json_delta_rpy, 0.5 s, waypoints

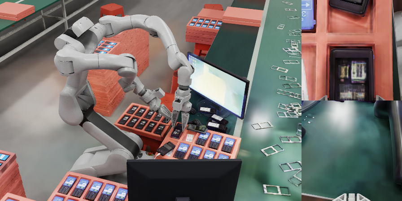R 457 173 19, 72 11 -68, 16 -99 1, 7. L 550 -9 103, -2 -17 -99, -100 7 0, 45. Camera 884 -1409 1266, -28 78 -56, 94 34 0

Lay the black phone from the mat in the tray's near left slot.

{"right": {"position": {"x": 0.2, "y": -0.1, "z": -0.1}, "grip": 0.00}, "left": {"position": {"x": 1.6, "y": -1.4, "z": -1.1}, "rotation": {"roll": 0.0, "pitch": -0.6, "yaw": 0.0}, "grip": 0.48}}
